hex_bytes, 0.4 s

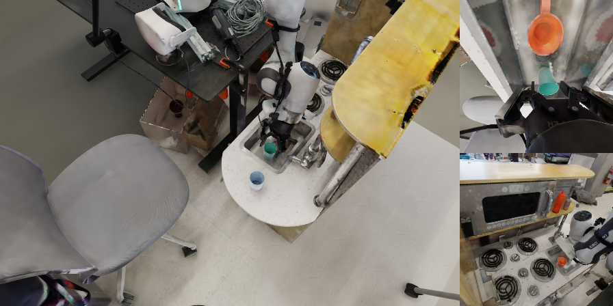R 149 947 497, -23 94 -26, 74 0 -67, 68. Camera 934, 0 89 45, 100 0 0

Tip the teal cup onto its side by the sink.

7FD7FD7FB7F78027EDAEB
